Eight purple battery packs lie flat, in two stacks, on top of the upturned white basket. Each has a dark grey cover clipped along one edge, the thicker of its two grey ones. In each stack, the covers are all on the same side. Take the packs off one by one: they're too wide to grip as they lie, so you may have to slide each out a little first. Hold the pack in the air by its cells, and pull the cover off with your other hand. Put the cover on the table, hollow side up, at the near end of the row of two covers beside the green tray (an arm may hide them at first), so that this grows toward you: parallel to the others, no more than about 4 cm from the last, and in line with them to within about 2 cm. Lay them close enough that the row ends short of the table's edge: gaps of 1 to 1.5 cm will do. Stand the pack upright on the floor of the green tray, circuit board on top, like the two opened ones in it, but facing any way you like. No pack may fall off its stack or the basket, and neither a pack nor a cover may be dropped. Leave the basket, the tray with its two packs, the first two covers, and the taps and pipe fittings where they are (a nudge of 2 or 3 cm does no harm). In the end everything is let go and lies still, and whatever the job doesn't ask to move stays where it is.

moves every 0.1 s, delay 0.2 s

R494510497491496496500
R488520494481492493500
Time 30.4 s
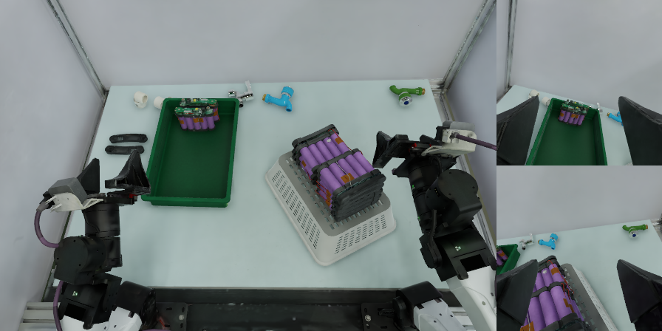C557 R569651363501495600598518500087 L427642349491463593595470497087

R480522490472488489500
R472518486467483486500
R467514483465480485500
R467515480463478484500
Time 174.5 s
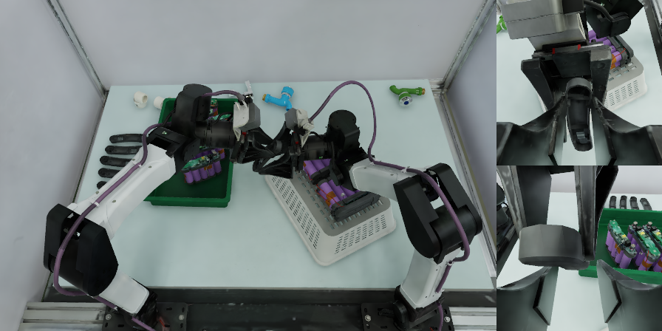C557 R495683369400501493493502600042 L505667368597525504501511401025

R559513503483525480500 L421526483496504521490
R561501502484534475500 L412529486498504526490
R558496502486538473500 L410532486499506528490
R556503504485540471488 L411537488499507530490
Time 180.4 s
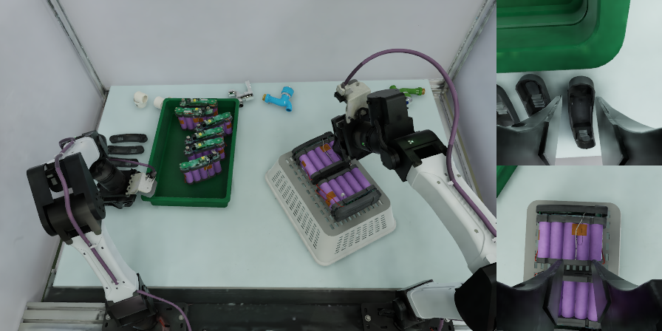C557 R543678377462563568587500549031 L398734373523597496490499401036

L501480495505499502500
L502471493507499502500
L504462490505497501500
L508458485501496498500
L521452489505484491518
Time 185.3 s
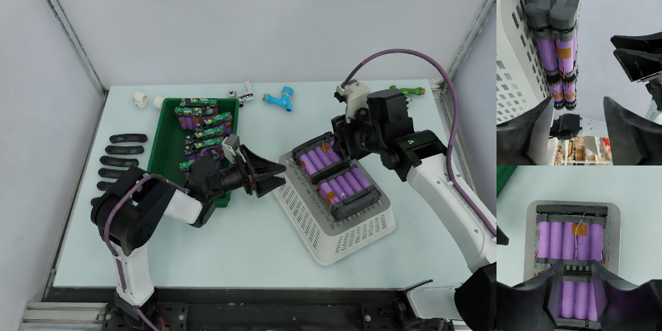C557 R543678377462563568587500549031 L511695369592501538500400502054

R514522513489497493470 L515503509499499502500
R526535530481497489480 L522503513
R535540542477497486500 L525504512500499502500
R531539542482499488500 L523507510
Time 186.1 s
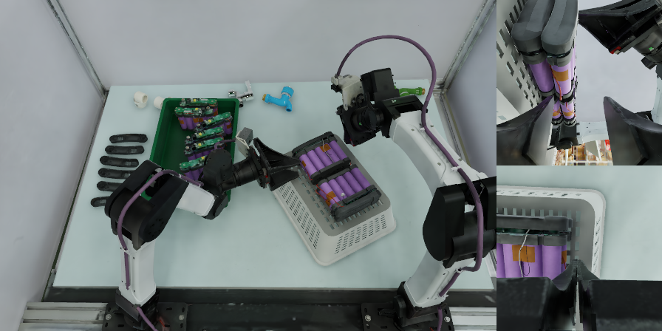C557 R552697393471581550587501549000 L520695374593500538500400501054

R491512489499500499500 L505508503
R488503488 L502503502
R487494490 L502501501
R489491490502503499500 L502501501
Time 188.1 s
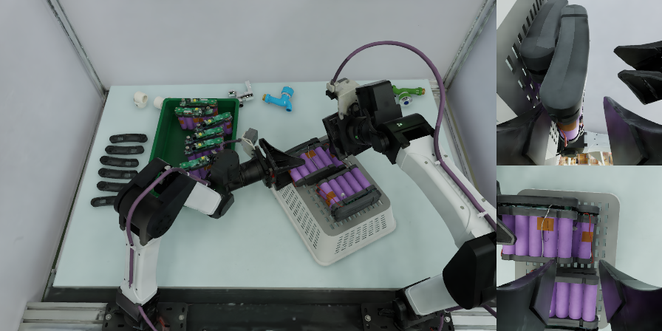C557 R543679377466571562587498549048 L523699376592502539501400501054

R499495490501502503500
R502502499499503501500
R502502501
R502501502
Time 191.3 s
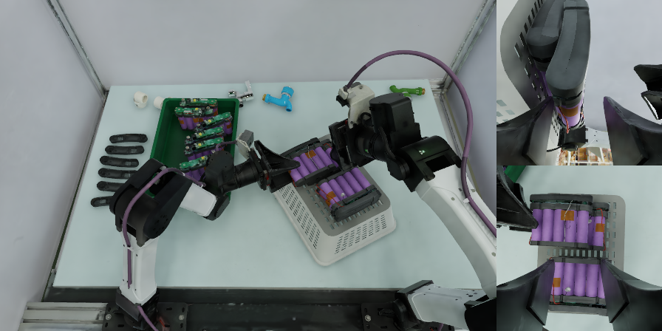C557 R542671369462563568588500548050 L520699374593502538501400501054

hold
L500505501500499500460
L500509501500499499460
L500509501500499500460
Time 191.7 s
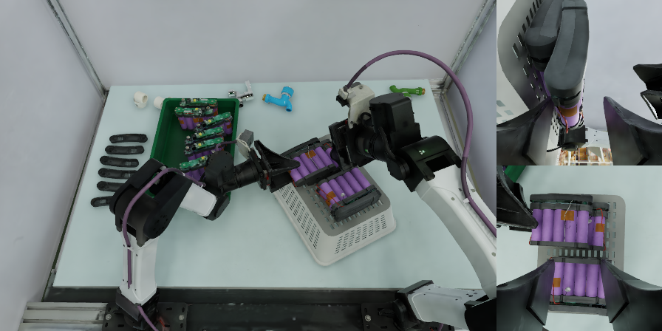C557 R542671369462563568588500548050 L520699374593502538501400501049

L501508502500499500479
L499497501500499498479
L496486499500500497479
L493474498501500495490
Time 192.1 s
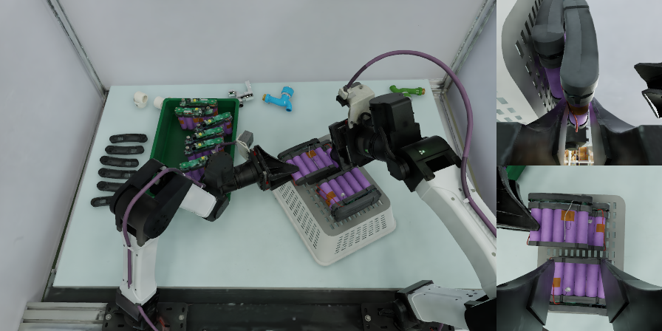C557 R542671369462563568588500548050 L519699374593502538501400501021

L491462496501500494490
L481451491503500495490
L472443485505501496490
L471444488522501504490
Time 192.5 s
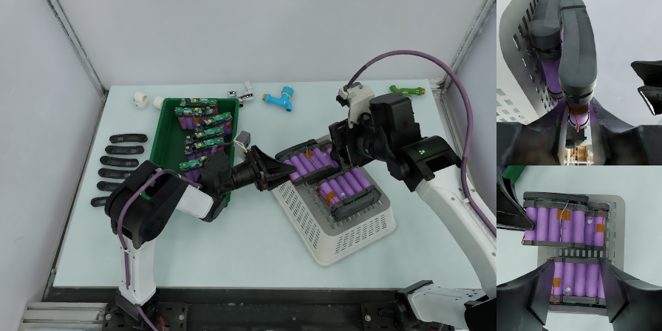C557 R542671369462563568588500548050 L517697373592503538502400503021

L475448495538500512490
R499495496496505504522 L485459503552500520490
R499489492491510508522 L492470507557499526490
R498482490489515512517 L497474512560499528490
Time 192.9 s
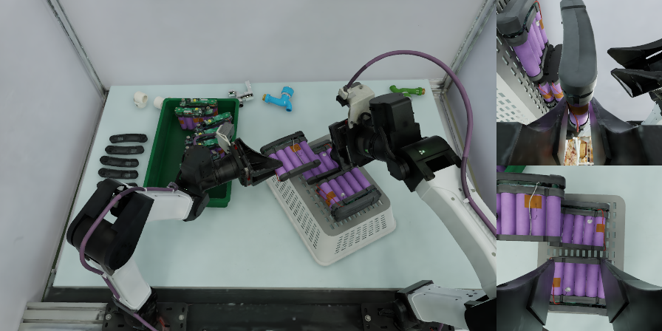C557 R542671369462563568588500548053 L508685370592503540508401488021

R498479489487517514500 L499468518563498528490
R498481487486519514500 L501459522567498526490
R497483488485519515500 L502453523570498525490
R494485489484521516500 L503450523571499524490
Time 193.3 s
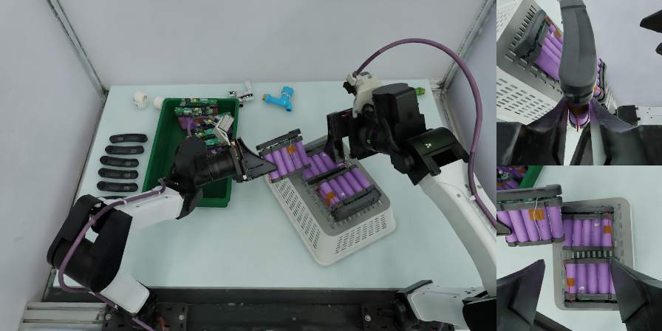C557 R540663369462562569591513539072 L504686370591511541534422447021

R491486491484522517500 L505450521571500524490
R487488493484522517500 L506451521571500523490
R484490496485522517500 L505449521572500522490
R482494498485522516500 L505448522572501522490
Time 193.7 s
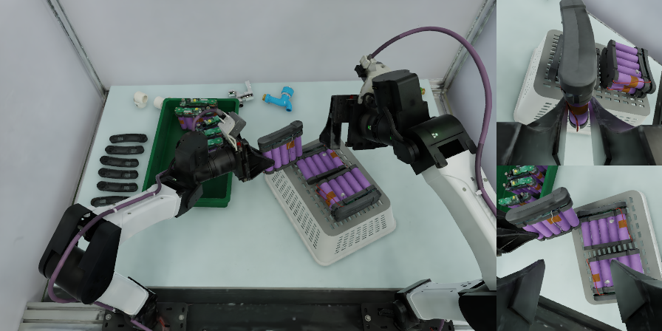C557 R537655368464562569593531521072 L503684373589513544546472416021

R480496500486522516500 L505447521573501522490
R477498502486523518500 L505448519573502521490
R475499505486525519500 L506449518573502521490
R475505510484528523500 L506453516569502519490
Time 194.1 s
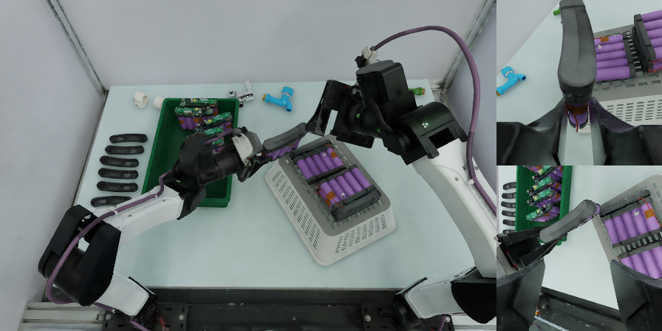C557 R529651368464564568588547502072 L503684377588514545540531414021

R474511515483530527500 L506459514565502518490
R485524514484526522500 L506472511550501514490
R493532512486522516500 L506481510538501510490
R499528508490514509500 L507482508526500504490
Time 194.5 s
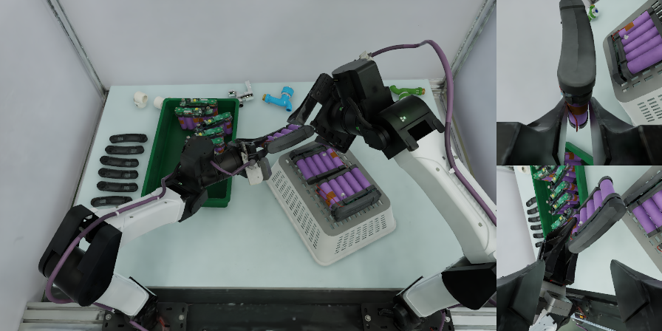C557 R520652371466566567574563476072 L502680380588510546522578441021

R502517506494510505500 L508478506520500500490
R503506505498506503500 L508472506516500497490
R503505504499504501500 L508468505514500495490
R504507503499503500500 L508469505513500494490
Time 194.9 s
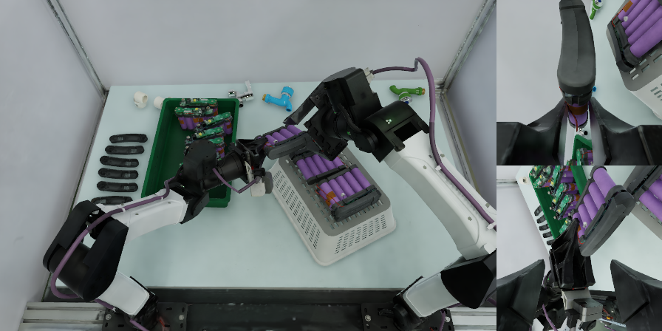C557 R518658372467569565563567461072 L502683381588512546511588454021

R505507503499503500500 L508469505512500493490
R505507502 L508470505511500493490
R504505501 L506472505510500494490
R503501500 L504474505508500495490
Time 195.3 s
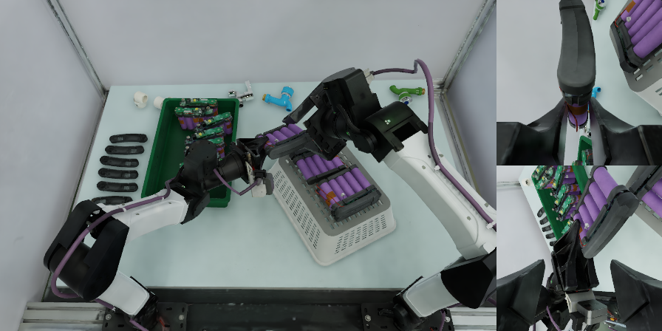C557 R518659373467569565562568460072 L503682381588511546511590457021

R502498500 L502476504507500495490
R502498500 L502480504505500496490
R502498500 L501487502504500497490
R502498499 L500496501
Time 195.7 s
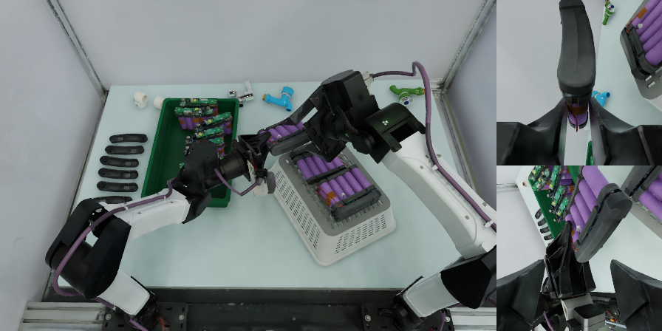C557 R518660373468569565562567458072 L504678382589505546514592463021

R502498499 L499502500
R501498499 L499506500
R501498499 L499506500
L499506500
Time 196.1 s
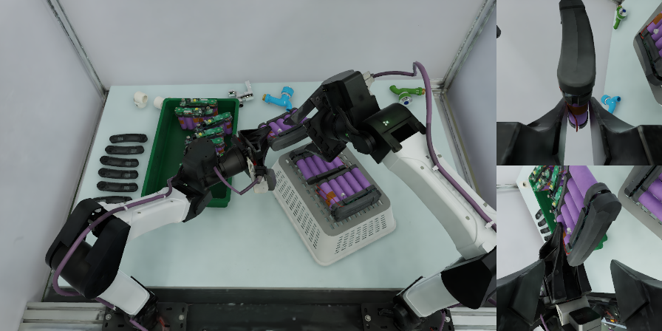C557 R518660373468569565561567459072 L505674383589500546517593466021

L499506500
L499506500
L499505500
L500505499
L500505499
L500504499
L499504500
L499504500
L500503499
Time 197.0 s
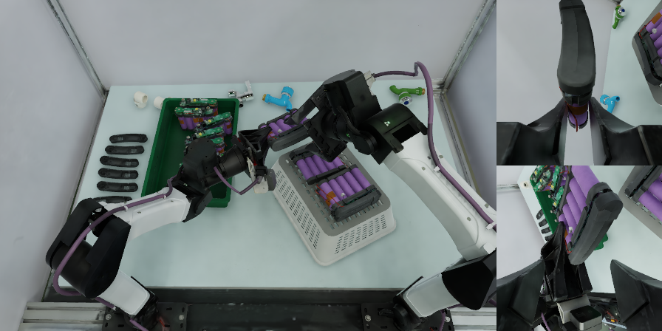C557 R519660373468569565561567459072 L505674383589501546517592466021

hold
hold
R491495499502496511500
R482490499504491523500
R479490494504487535500
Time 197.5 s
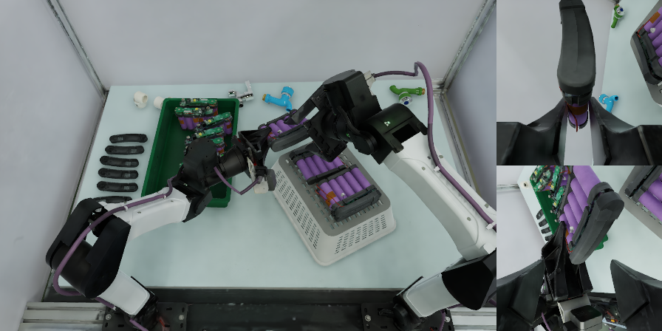C557 R519660373468569565561568459072 L505675383589502546516592465021

R476487491505484545500
R477488488505482548500
R478489485505481549500
R481491487504484542500
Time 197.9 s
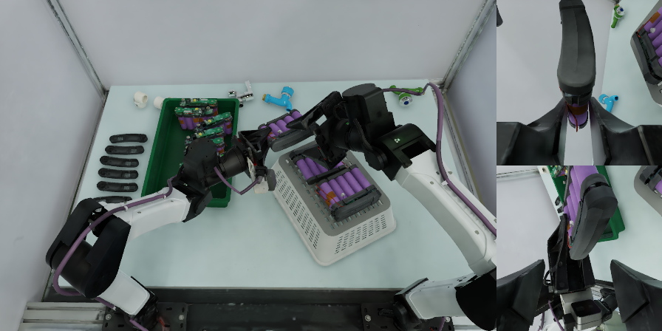C557 R518663371448558563544581462072 L505675383589502546516592465021

R484493488503486535500
R485494497502491523500
R487497505502494513500
R487497512502496507500
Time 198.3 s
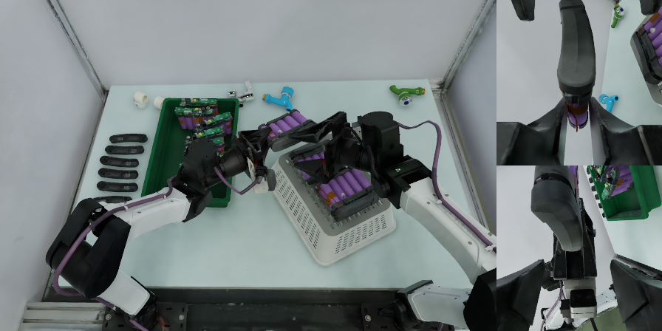C557 R516669368427537557517591462072 L505675383589502546516592465021

R487504516501497503500
R486507517499497502500
R486503517500497502500
R488496512501497503500
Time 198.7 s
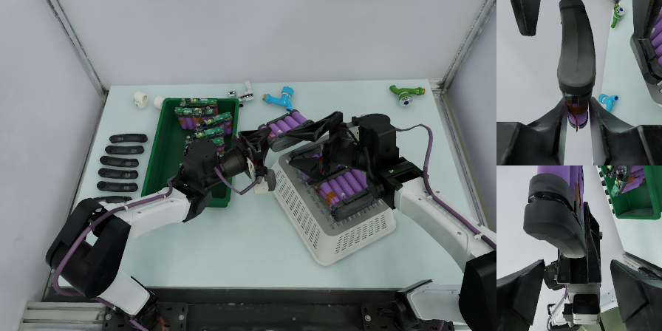C557 R514671371424533556512592462072 L505675383589502546516592465021

R490492507502497503500
R492490503502497503500
R492490502502497503500
R493490502502497503476
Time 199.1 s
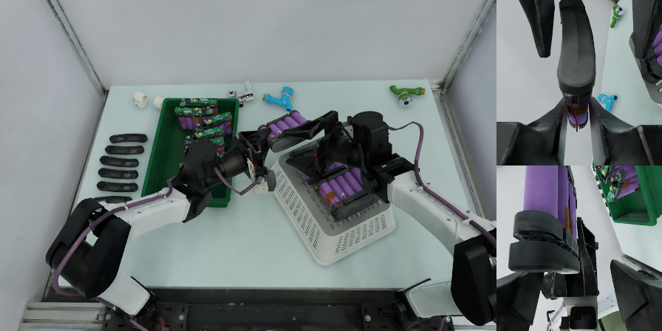C557 R513674374424534555512591460072 L505675382589502546516592465021

R493491502502497503476
R493491502502497503482
R493493501501497502500
R495496500
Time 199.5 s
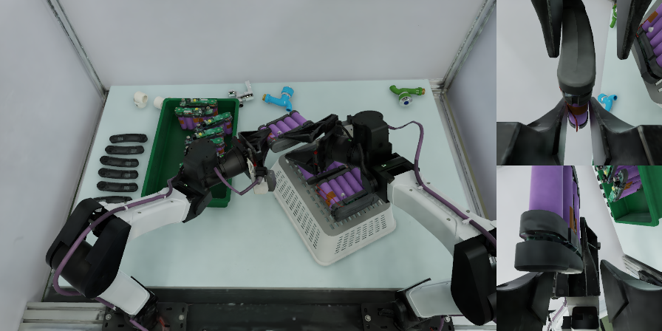C557 R512673375424533556511592461049 L505676382589502546516592465021

R497498499
R499499498
R499500498500499500460
R499501499500500500460
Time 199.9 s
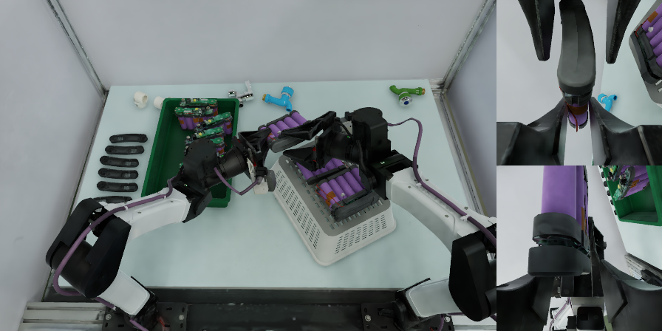C557 R511672376422531555511592462049 L505676382589502546516592465021

R500501499500500500462
R500500500500500500475
R500501500500500500475
R500500500500500500475
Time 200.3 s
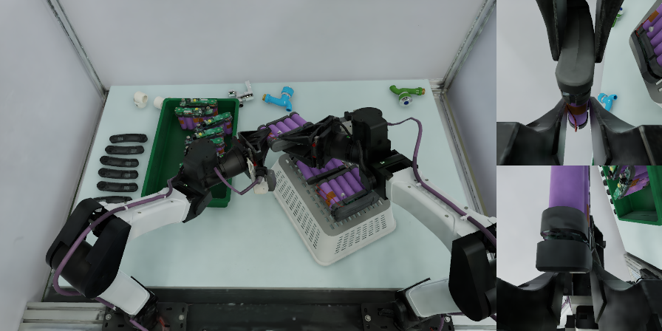C557 R511672375422531554511592463026 L504676383589502547516592465022

R502499495 L498500503500499500490
R504498491499500500490 L497501506500498501490
R507496484 L495503510500497501490
R511494477498500499490 L494505513500496502490
R514492469 L492507518499494503490
R516490463 L487511525499491504490
R517488459497498500490 L481515535498487505490
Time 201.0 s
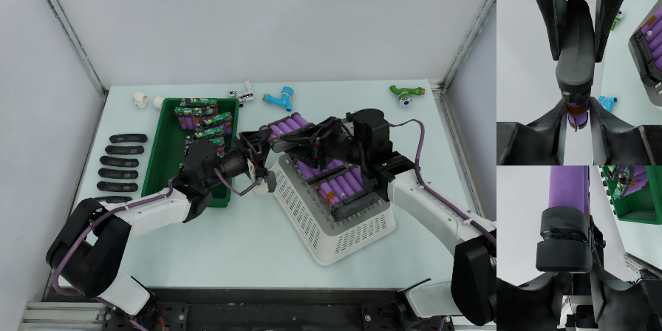C557 R513671373423532556511592463026 L506675381590501543516592465022

R517486455497496501490 L474519544497483506490
R517487455497496501490 L469521550496480506490
R517500460494498498490 L477511540498485505490
R519511464491499497490 L487497531502490503490
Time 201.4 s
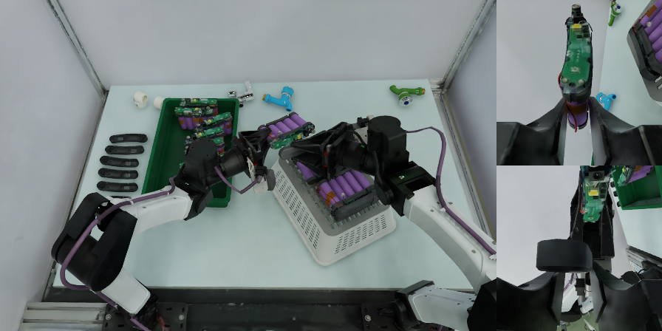C557 R516663364422528556510594466026 L503680386587505549515592464022

R520513466490500496490 L491491528504492502490
R520509467493500496490 L491493527503493502490
R519505468495500497490 L490499527501493503490
R509505483508497496490 L482505512489498501490
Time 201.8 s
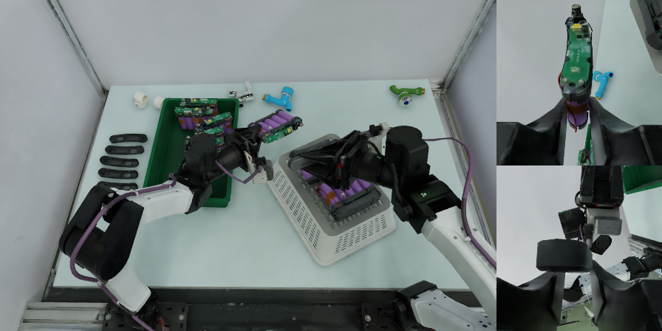C557 R520657353420527554509594466026 L499685394582510557515591462022

R499505497520494496490 L476509497478503499490
R488514508534490494490 L461509480464508495490
R481516513545486493490 L452502465455512491490
R478519514551484492490 L447492454451515487490
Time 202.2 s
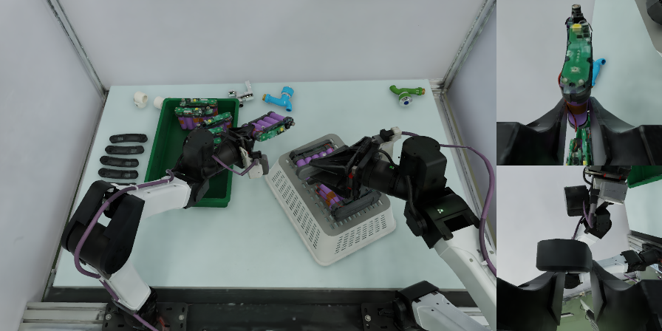C557 R523654347419522555510597476026 L493691397579519558514587452022

R475516512555482492490 L447490448449516484490
R474517511557482492490 L451491442446517483490
R475514508559481492490 L453495434443518482490
R476517508559481492490 L455491431443518481490
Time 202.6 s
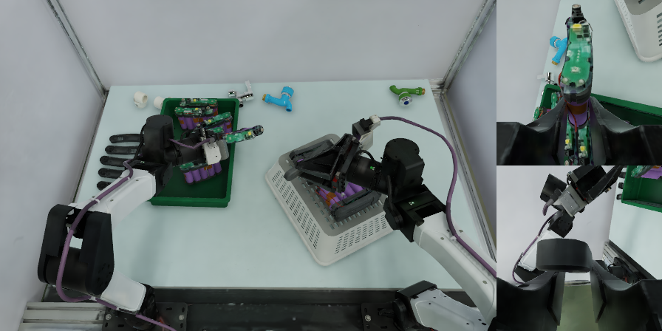C557 R516663353413510548518598513026 L472690392583531546520561423022

R477521509557481492490 L455486429442518478490
R478524509556481492490 L452491449451515480490
R478524510555481492490 L445492468458511482490
R478519513555481493490 L454486473465509481490
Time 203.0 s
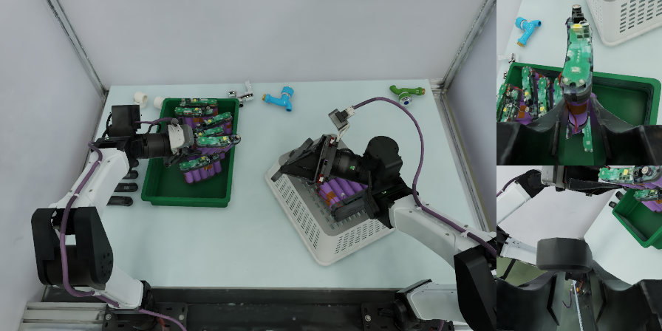C557 R508671357405498532518580558026 L459689385587540530517533407022

R479515516556480494490 L466479474471507480490
R481516518554481495490 L480475473476505479490
R482520518550481494490 L494473470479504478490
R485517517540485495490 L506472469481502479490
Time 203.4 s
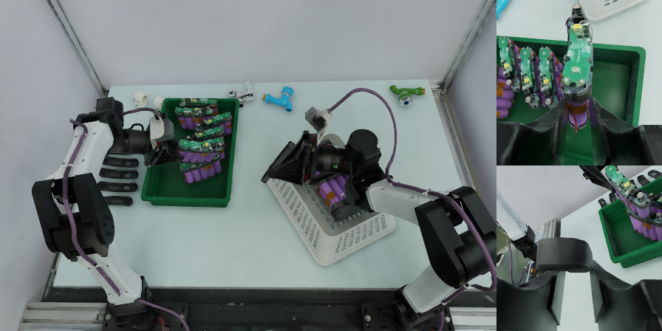C557 R501679362401496511508545589026 L446694386586547519512518402022

R487513515531489496490 L516472469483501479490
R493510509518494497490 L519472472485500480490
R497511504509497497490 L518472477486499481490
R500511500502499497490 L519472480486498481490
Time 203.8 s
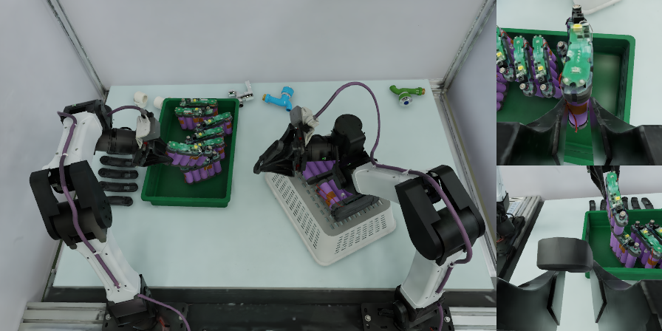C557 R497681368400498495495507600026 L441694384588546514509512401022

R500510500 L518473481486498481490
R500509500498500497490 L518474482486497481490
R500509501498500498490 L516478482486497483490
R500508500497500498490 L515482482485498485490
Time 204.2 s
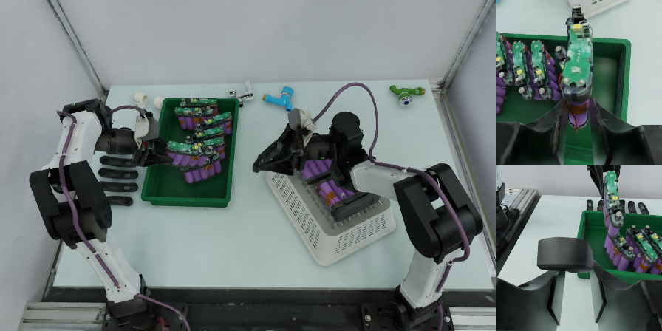C557 R496682369400499493493500600026 L442692383589544513508513401022

R499506500 L512485483486498487490
R500504500 L510488484487498490490
L507491486490499492490
L506493488492499495490
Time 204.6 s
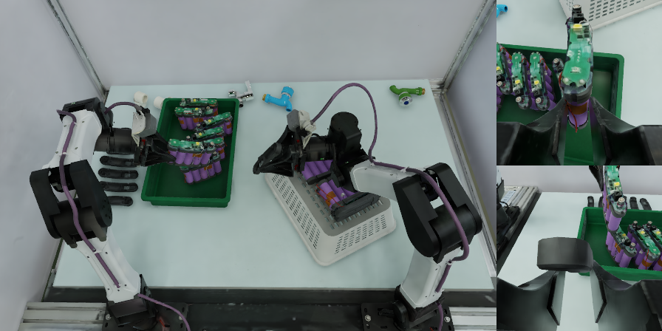C557 R496684369400500493493501600026 L444689381592536512510507401022

L503496490493500497490
L502499492495500499490
L500500494497500500490
L500501497
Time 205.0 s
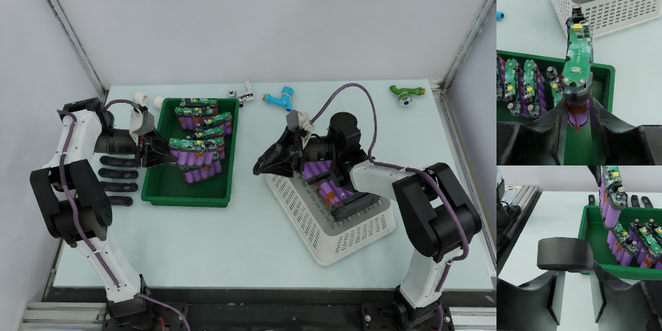C557 R496685369400501493493502600026 L446686379594531511511501401022

L500502498
L499502499
L499502499
L500502499
L500502499
L499502499
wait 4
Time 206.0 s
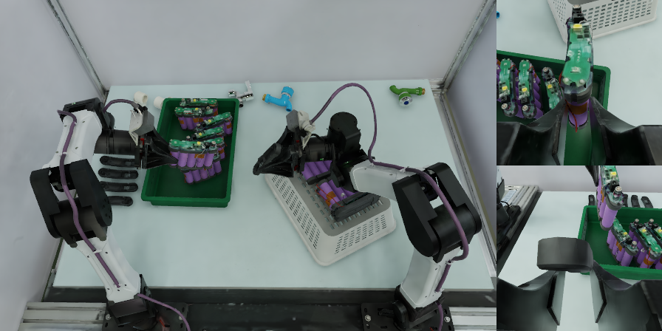C557 R496685369400501493493502600026 L446686378595531510511498401022

hold
hold
L498510504502499502490
L497519507504499502490
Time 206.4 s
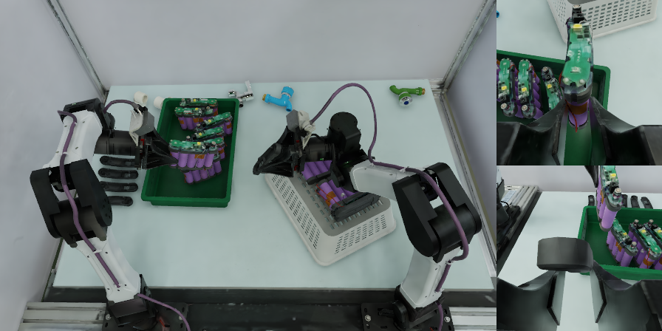C557 R496684369400500493493502600026 L446687378595531510511498401022

L497533507504499502490
L497541507504499502490
L497547506503499502490
L496550506
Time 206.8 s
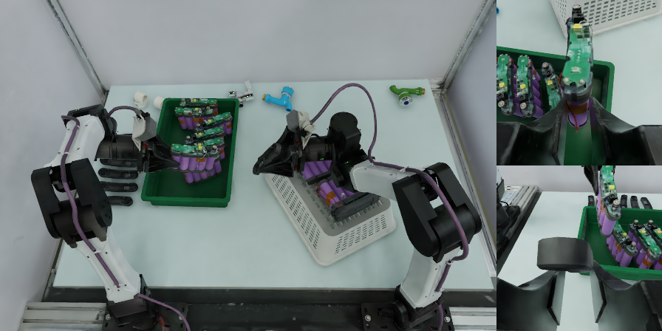C557 R496684369400500493493502600026 L446693379594531511511501401022

L496551506
L496553505500499501490
L496548504498499500490
L496540504497499500490
